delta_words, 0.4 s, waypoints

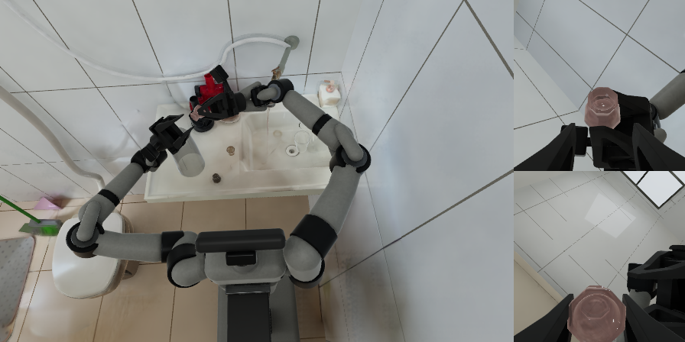R -170 594 497, -80 -29 -52, -55 71 44, 33. L -212 621 482, 77 -64 5, 58 66 -48, 39. Camera 1028, -2 88 47, 100 2 0

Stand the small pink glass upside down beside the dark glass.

R close 33 L right 29 up 28 tipnear 1 ccw 1 close 2
